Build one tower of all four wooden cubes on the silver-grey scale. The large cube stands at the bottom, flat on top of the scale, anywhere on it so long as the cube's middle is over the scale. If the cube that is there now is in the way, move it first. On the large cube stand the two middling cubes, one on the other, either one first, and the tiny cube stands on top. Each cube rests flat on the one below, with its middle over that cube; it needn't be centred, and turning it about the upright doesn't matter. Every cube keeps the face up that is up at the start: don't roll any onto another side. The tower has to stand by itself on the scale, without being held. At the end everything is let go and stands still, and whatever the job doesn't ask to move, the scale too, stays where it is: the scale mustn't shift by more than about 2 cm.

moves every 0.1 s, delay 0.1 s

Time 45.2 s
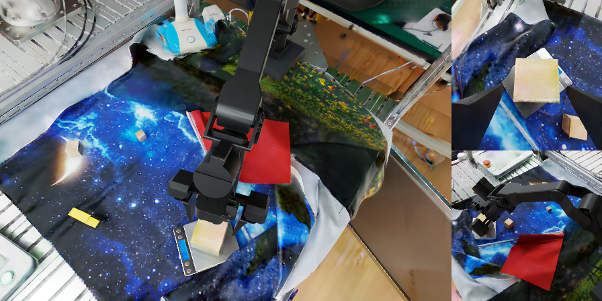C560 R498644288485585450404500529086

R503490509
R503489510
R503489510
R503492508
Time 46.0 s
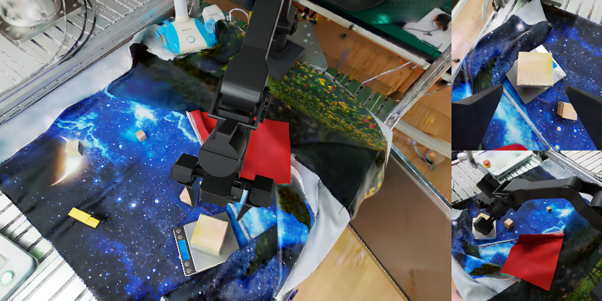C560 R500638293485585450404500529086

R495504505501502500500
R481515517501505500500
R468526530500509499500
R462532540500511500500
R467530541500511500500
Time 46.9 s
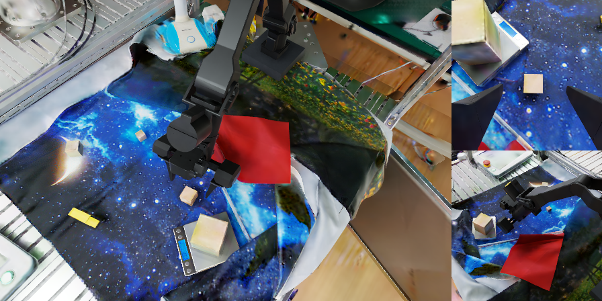C560 R485651311477586454411500545086

hold
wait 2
R500502499500500500476
R499506499500500499476
R499508498500500500489
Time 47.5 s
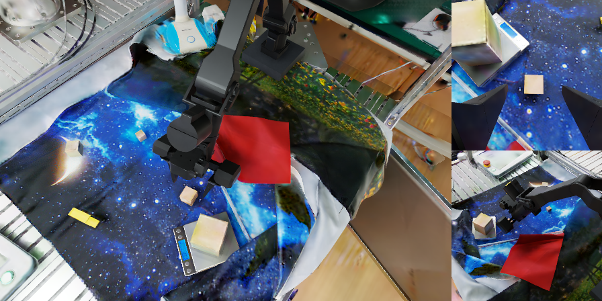C560 R485652311477586454411500545063

R499507498500500500509
R499506498
R500505498
R499504498
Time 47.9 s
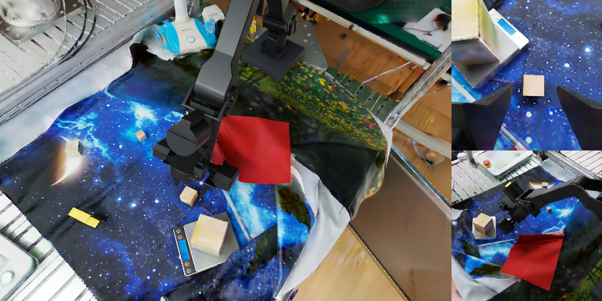C560 R484654310477586454411501545061

R499505498
R500505498
R499505499
R499505498
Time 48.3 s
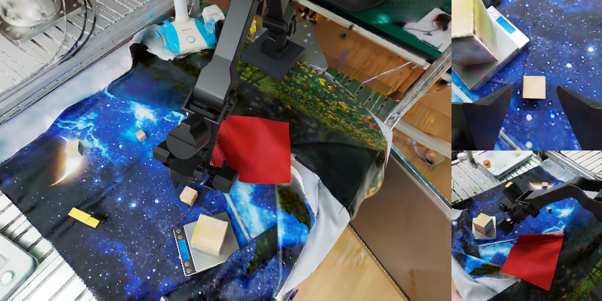C560 R484656310477586454411501545061

R499505498
R499504498
R499504499
R499504498
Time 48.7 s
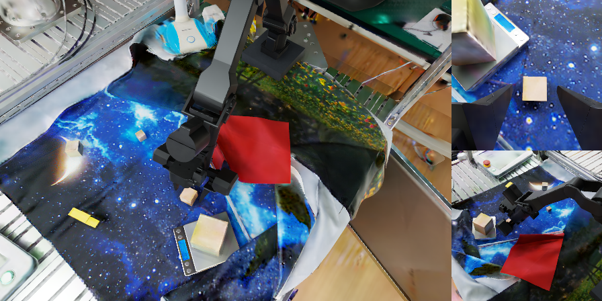C560 R484658309477586454411501545061

R499503498
R500502499
hold
hold
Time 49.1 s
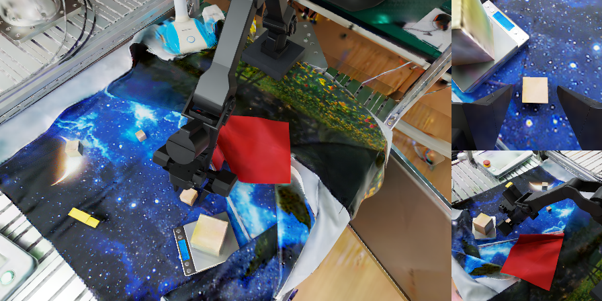C560 R484659309477586454411501545061

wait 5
R500501501500500500460
R500500500500500500460
R500500500500500500470
R500499499500500500491
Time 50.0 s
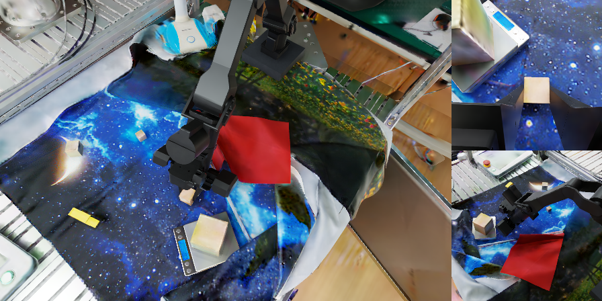C560 R484659309477586454411501545027

R500500501500500500493
R500500500500500500493
R500501501500500500493
R500493499
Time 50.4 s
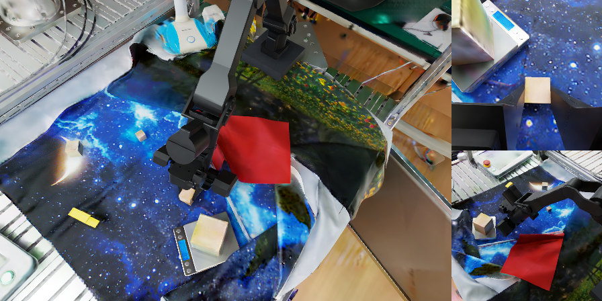C560 R484659309477586454411501545026

R500488500
R500484500
R500484500
R500484500
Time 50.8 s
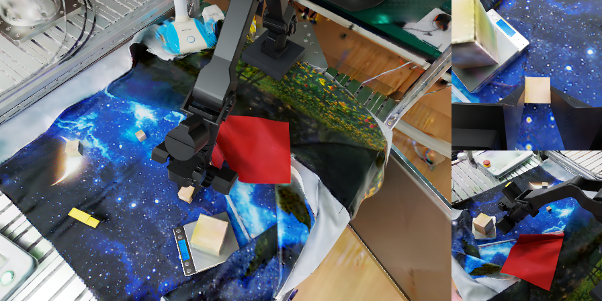C560 R484654309477586454411501545026

R500484500
R500485500
R500490500
R500490500
